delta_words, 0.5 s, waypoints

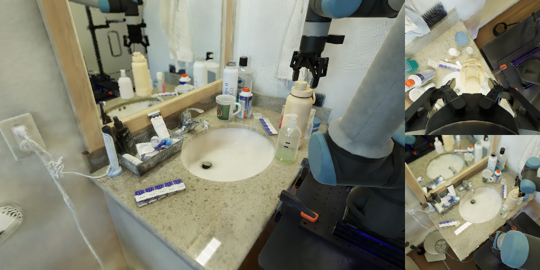R 360 243 768, 1 100 0, 33 0 -95, 85. Camera 499, 0 51 86, 100 0 0

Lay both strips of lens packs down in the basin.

R left 75 up 6 near 41 tipaway 0 open 1
